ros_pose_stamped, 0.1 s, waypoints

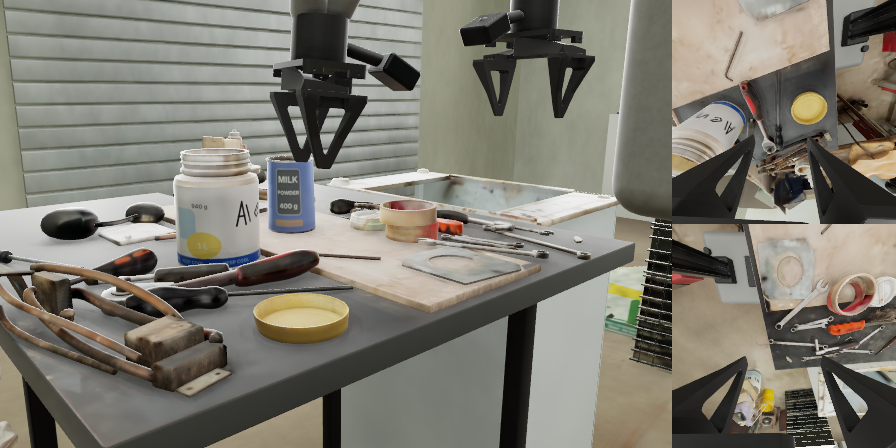R 298 -176 202, -1 0 -100, 100 2 -1, 89. L 322 132 159, 1 8 -100, -98 19 1, 63. Camera -194 450 221, 81 -55 -22, -56 -83 0
right_pose: {position: {x: 0.2977, y: -0.1760, z: 0.2025}, orientation: {x: -0.701, y: -0.713, z: 0.002, w: 0.004}}
right_gripper: {position: 0.0894}
left_pose: {position: {x: 0.3219, y: 0.1315, z: 0.1590}, orientation: {x: -0.635, y: 0.772, z: 0.028, w: 0.027}}
left_gripper: {position: 0.0632}

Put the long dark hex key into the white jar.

right_pose: {position: {x: 0.2958, y: -0.1748, z: 0.2015}, orientation: {x: -0.701, y: -0.713, z: 0.002, w: 0.004}}
right_gripper: {position: 0.0890}
left_pose: {position: {x: 0.3382, y: 0.0883, z: 0.1337}, orientation: {x: -0.584, y: 0.811, z: 0.032, w: 0.034}}
left_gripper: {position: 0.0444}
